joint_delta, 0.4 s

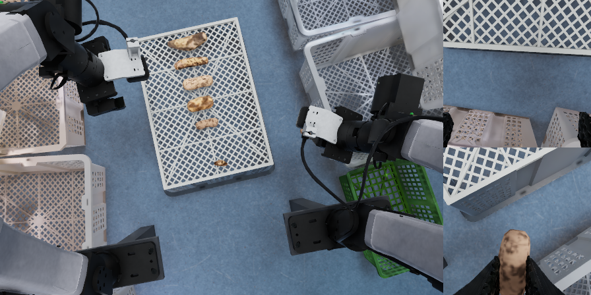R joints -22 89 19 -14 -23 -86, 191 -239 251, 23 32 -92, 89 -44 7, 20. L joints -7 117 74 -45 5 76, 360 173 292, 1 -9 -100, -99 -11 0, 93. Camera 143 -17 862, 9 -2 -100, -17 -98 1

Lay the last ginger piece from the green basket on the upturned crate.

R737497482583518677480 L558471521431479584501
